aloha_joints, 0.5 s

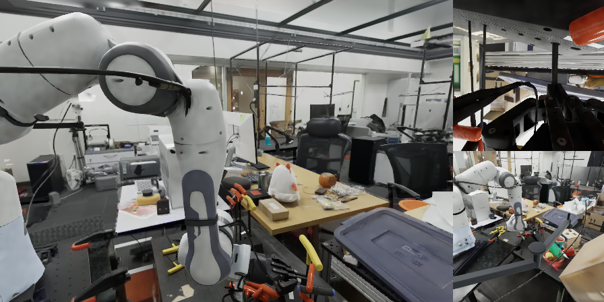R joints -31 63 11 -111 -165 110 165, 620 -272 103, 76 -58 -27, 60 80 -2, 7. Camera 162 -579 570, 56 81 -20, 82 -57 -2
[-0.540, 1.096, 0.196, -1.934, -2.883, 1.911, 2.884, 0.08]

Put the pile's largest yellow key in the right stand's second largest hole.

[-0.536, 1.158, 0.192, -1.875, -2.887, 1.911, 2.887, 0.01]
